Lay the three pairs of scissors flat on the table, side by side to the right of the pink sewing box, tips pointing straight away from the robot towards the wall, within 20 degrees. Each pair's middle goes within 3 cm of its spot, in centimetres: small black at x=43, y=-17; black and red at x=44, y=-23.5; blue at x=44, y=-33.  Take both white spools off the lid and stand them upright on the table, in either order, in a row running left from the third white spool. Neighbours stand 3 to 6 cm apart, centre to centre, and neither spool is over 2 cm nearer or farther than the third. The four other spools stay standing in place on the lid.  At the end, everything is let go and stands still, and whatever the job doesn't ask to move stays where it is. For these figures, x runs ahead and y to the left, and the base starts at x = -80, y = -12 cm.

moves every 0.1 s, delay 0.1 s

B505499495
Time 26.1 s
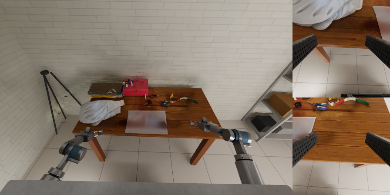C542 R603686398498567575600501502092e610638254 L410701385500569573600498501092e403640242 E500541

R495500499 L498498502 B510499492
R495499499 L498497502 B515499490
R497499500 L499498501 B518498487
R497500500 B519498486
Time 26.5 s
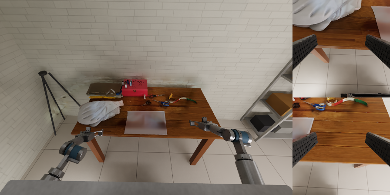C542 R597688394499567575600501500092e601640250 L404702385502569572600498499092e394642242 E500541

R497500499 L499498501 B519498486
B519498486
B519498486
B519498486
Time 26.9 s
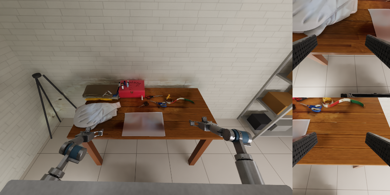C542 R602689393500566575600501499092e605641248 L409704385502569572600498498092e398643242 E500541

B519498486
B519498486
B519498486
B519498486
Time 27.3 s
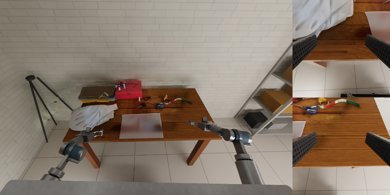C541 R599688394498566575600501501092e605641249 L406703382501569573600498500092e399643239 E500541

B519498486
B519498486
B519498486
B519498486
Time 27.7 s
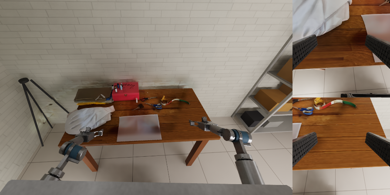C541 R597688396499566575600501501092e602641252 L404703386502569573600498500092e395643243 E500541

B519498486
B519498486
B519498486
B519498486
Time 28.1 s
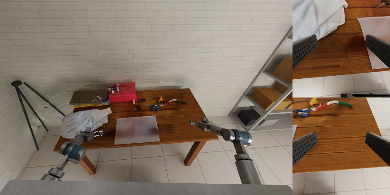C541 R601686397498566575600501502092e607639252 L408701385501569573600498501092e401641241 E500541

B519498486
B519498486
B519498486
B519498486
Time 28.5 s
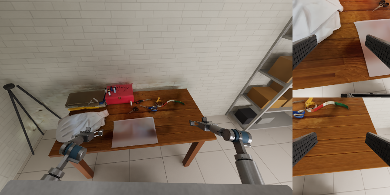C541 R598687399499566575600501501092e604639254 L405702388501569573600498500092e397641244 E500541

B519498486
B519498486
B520498486
B520498486
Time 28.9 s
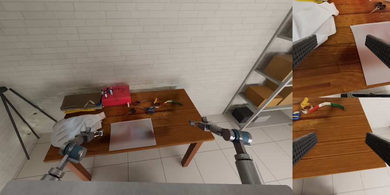C541 R600690397498566575600501502092e608642252 L407704384500569573600498501092e401644240 E500541

B520498486
B519498486
B519498486
B519498486
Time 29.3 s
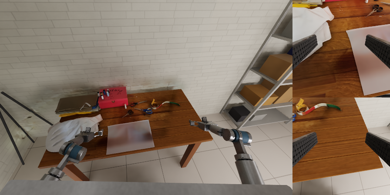C541 R601687398499566575600501501092e607639253 L408702387501569573600498500092e400642243 E500541

B519498486
B519498486
B519498486
B519498486
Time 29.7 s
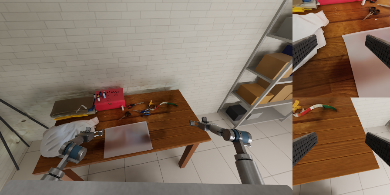C542 R604692393498566575600501502092e610644248 L411706381501569573600498501092e403646237 E500541

B519498486
B519498486
B519498486
B519498486
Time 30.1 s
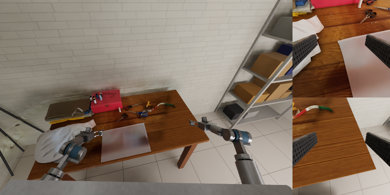C541 R597689397498566575600501502092e603641252 L404704384501569573600498501092e397643241 E500541

B520498486
B520498486
B520498486
B519498486
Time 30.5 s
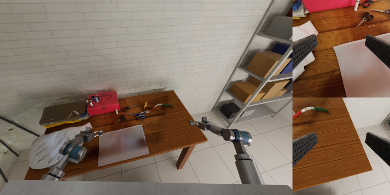C541 R597686397499566575600501501092e603639252 L404701386501569573600498500092e396641243 E500541

B519498486
B519498486
B519499486
B519499486
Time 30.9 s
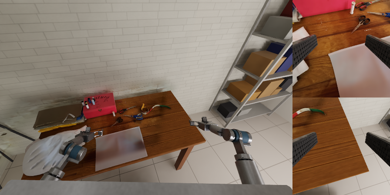C541 R602687400498566575600501502092e609639255 L409702386500569573600498501092e403642243 E500541

B519499486
B519498486
B519498486
B520498486
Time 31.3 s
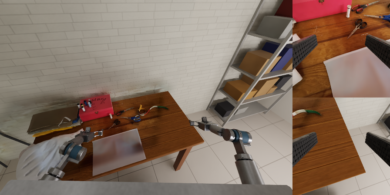C541 R598689396498566575600501501092e604642252 L405704385501569573600498500092e398644241 E500541

B520498486
B520498486
B519498486
B519498486
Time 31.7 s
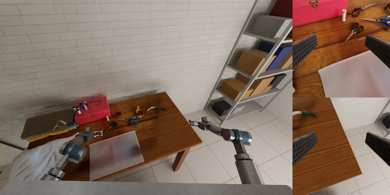C541 R605685399498566575600501502092e611637254 L412700387501569573600498501092e405639243 E500541

B519498486
B519499486
B519499486
B519499486
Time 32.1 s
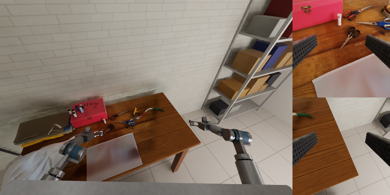C542 R600693396499566575600501501092e605645251 L407708385501569573600498500092e399648241 E500541

B519498486
B520498486
B520498486
B520498486
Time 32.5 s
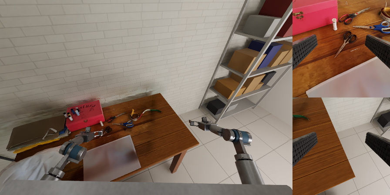C542 R597688397498566575600501501092e602640253 L404702386501569573600498500092e396642242 E500541

B520498486
B519498486
B519499486
B519499486
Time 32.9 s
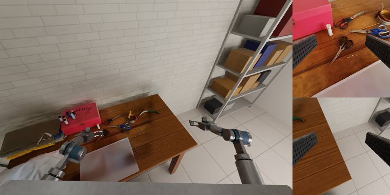C541 R600688398499566575600501501092e605641253 L407703387501569573600498500092e399643244 E500541

B519499486
B519498486
B519498486
B519498486
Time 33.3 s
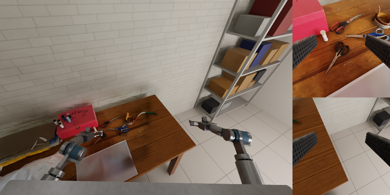C542 R598692393499566575600501501092e603644249 L405707383501569573600498500092e397646239 E500541

B520498486
B520499486
B520499486
B519499486
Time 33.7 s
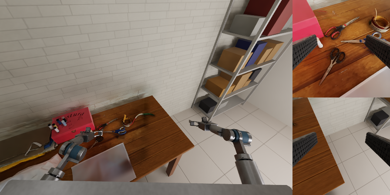C542 R600693393499566575600501501092e605645248 L407707382501569573600498500092e399647238 E500541

B519498486
B519498486
B519498486
B519499486
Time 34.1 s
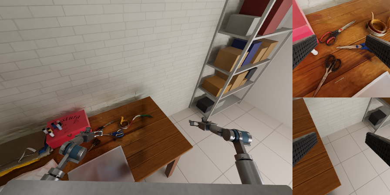C541 R600688395499566575600501501092e604641250 L407703385502569573600498500092e398643241 E500541

B519499486
B520499486
B520498486
B520498486
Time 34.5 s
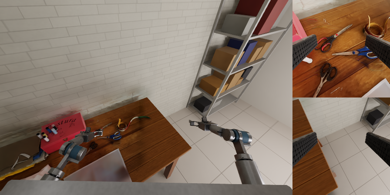C542 R598691398498566575600501502092e605643253 L405705386501569573600498501092e398645242 E500541

B519498486
B519499486
B519499486
B519499486
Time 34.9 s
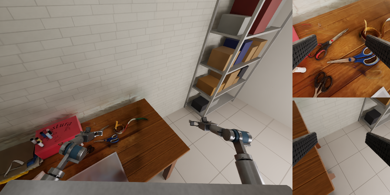C541 R599687398498566575600501502092e606640253 L407702385500569573600498501092e400642241 E500541

B520499486
B519498486
B520498486
B519498486
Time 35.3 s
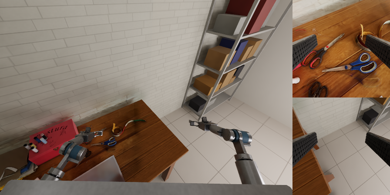C542 R600688395499566575600501501092e604641250 L407703385501569573600498500092e398643241 E500541

B519499486
B519499486
B519499486
B520499486
